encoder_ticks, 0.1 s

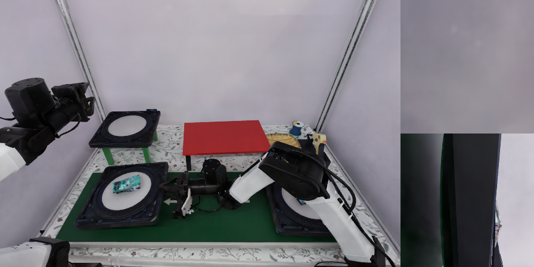R joints 58 135 71 59 -33 -90, 234 143 102, -1 100 -8, 5 8 100, 21. L joints -9 57 56 -1 -6 -91, 359 354 404, 100 -7 -2, 2 0 100, 41. Camera -200 -4 667, 80 3 -60, 2 -100 -2
2703,3588,2853,2721,1674,1029,21,1946,2699,2690,2042,1985,1016,41

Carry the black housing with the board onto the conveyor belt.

2706,3603,2857,2750,1677,1014,0,1946,2699,2690,2042,1985,1016,41
